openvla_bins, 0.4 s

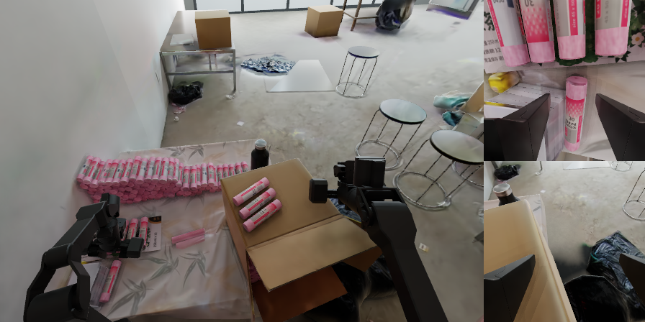R 273 70 663, 2 -14 99, 100 2 -2, 86. L -429 321 760, -24 75 61, 97 14 21, 44. Camera 819, -1 -71 -71

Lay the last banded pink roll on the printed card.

128 128 128 128 128 128 255 128 127 127 127 131 129 130
